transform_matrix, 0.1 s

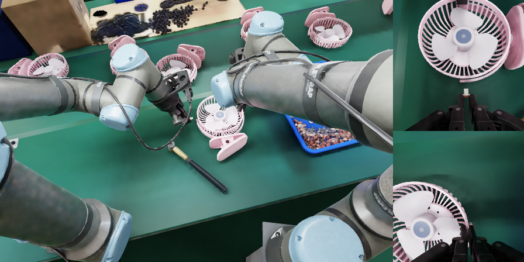R 432 -149 72, -3 9 -100, 31 -94 -10, 6. L 370 31 72, 10 -36 -93, -95 -31 2, 11. Camera -76 -102 738, 51 12 -85, 12 -99 -7
right matrix: 0.949 0.314 -0.027 0.432 0.315 -0.944 0.094 -0.149 0.004 -0.098 -0.995 0.072; gripper: 0.006
left matrix: 0.295 -0.950 0.101 0.370 -0.880 -0.312 -0.358 0.031 0.372 0.017 -0.928 0.072; gripper: 0.011

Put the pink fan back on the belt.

right matrix: 0.949 0.314 -0.028 0.432 0.315 -0.944 0.095 -0.149 0.004 -0.099 -0.995 0.072; gripper: 0.000
left matrix: 0.294 -0.950 0.101 0.370 -0.881 -0.311 -0.356 0.031 0.370 0.016 -0.929 0.066; gripper: 0.000
